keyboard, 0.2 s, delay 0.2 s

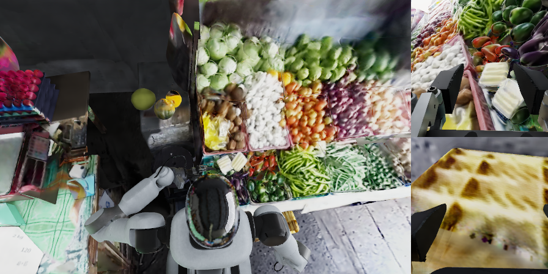R 530 1705 143, 20 90 39, -94 29 -19, 98. L 52 1153 434, 90 40 20, -22 79 -57, 56. Camera 1868, 0 86 50, 100 -1 0

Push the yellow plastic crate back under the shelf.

R> a2 r1 w30 i1 x1
